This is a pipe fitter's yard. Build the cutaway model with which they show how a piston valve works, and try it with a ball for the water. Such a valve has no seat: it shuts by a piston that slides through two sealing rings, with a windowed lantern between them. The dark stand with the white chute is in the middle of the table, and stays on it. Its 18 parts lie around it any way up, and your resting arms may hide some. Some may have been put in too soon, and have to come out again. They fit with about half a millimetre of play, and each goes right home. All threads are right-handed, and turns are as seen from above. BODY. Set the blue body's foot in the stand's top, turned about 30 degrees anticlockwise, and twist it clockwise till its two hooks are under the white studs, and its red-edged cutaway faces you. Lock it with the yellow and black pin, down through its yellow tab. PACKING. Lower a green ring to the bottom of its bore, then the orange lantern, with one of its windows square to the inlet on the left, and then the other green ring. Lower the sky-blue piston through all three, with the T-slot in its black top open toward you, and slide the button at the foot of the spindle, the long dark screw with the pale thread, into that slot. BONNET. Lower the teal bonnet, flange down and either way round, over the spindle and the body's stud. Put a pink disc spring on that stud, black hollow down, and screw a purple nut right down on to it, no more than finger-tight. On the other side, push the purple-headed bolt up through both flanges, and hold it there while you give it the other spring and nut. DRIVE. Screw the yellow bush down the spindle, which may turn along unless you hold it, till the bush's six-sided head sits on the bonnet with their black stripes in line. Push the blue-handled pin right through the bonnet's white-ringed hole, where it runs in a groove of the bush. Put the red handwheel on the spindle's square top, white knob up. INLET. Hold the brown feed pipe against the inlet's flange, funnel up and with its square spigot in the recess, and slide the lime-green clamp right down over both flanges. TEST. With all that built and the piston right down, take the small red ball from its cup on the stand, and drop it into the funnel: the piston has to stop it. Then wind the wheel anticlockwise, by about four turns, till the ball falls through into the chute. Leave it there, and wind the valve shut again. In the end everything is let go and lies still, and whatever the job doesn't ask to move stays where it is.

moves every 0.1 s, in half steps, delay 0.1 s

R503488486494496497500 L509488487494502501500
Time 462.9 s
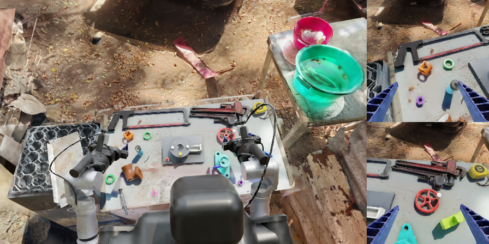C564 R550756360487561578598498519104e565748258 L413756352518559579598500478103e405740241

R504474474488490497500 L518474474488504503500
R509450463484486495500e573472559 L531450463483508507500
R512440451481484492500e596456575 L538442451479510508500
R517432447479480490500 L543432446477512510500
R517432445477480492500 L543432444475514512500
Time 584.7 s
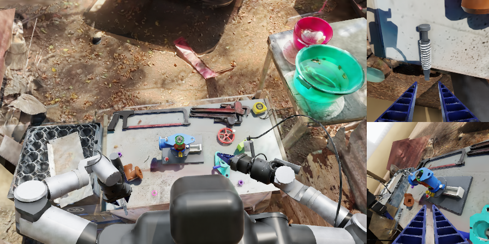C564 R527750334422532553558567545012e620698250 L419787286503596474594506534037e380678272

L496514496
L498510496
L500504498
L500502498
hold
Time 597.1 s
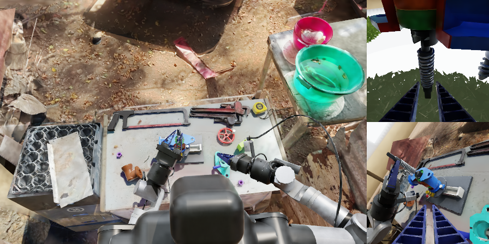C564 R527750334422532553558567545012e620697251 L486738356545475586412500547030e432749233

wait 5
R500502500490496503540 L488506479
R502504498482494504540 L478512458
R506508503475492506540 L466514449507502507500
R504512500467490507539 L460504448517504516500
R506512505465490507526 L459500460522504522500
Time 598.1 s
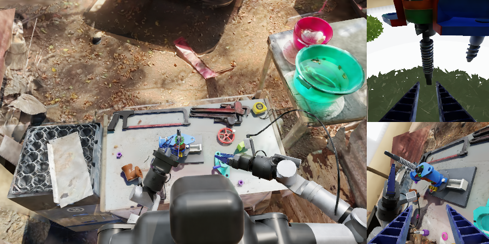C564 R527751333417537542552578534073e619696256 L481738346548472583413493548030e428748228

R506510505465490509510 L464494473526506524500
R506510503465490509500 L466492479526508526500
R504510502465490507500 L466492479526508526500
R504510504464492503500 L468492479524508528500
R506510505462494499500 L468494479519510530500
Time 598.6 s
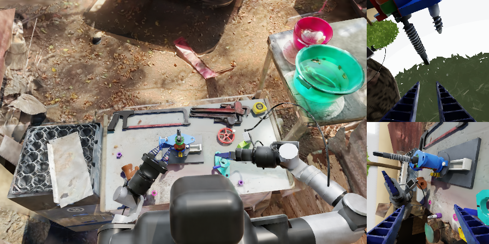C564 R527754333411542520544589510083e617697268 L473736339561466571422462549030e416744228

R506512503465496491500 L468490479519512532500
R506512503465496485500 L470490479519512532500
R504510502468496481500 L472490479515512533500
R504510504470498481500e478500544 L472490479513512533500
R504510500468498481500e476504544 L472488477513512533500
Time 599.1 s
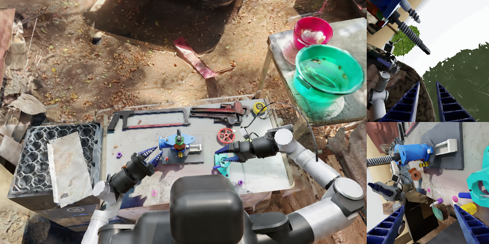C564 R529757333418557502556581482083e612695280 L465733333577477559443435550030e401735231

R504508502468498481500 L472490479511512535500
R504508504470500477500 L472490477509510537500
R504510504472504475500 L474490478507510537500
R504510502478508472500 L474492480505508537500
R506510503483512468500 L472492481505508537500
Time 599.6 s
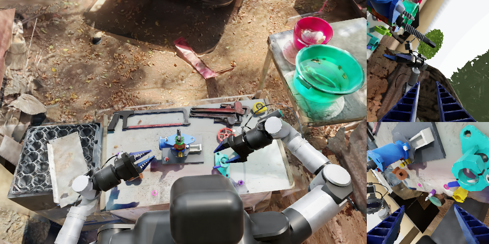C564 R530760333431571487569560460083e606694290 L458731328587500550472417548030e387720231

R504508500487512467500 L472492479503506536500
R504508500489512467500 L474492480501504538500
R502506498489512467500 L474492480501502538500
R502506498487512467500 L474492480501502538500e475420484
R502508498489514467500 L474492480499502538500
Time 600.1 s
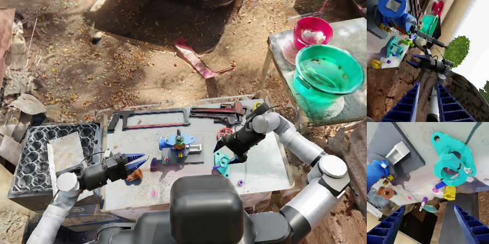C564 R531763333454587484577530444083e602688296 L451729323584529547503413549030e377701230

R504508500489516467500 L474492480499502538500
R504508498493516469500 L498504496500500526500
R504508502499520470500 L521514510501500514500
R504508500507522470500 L519512508
R502506498510522473500e493494505 L508504503
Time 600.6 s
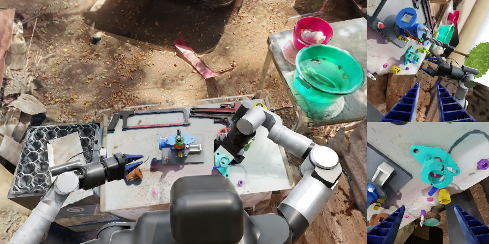C564 R533766333478597487569506428083e596685302 L451730322577545546520415549030e374688230

R502504498512522475500e491496507
R500504498510524475500
R500506498510524473500
R502506498512522473500
R502506498512522475500
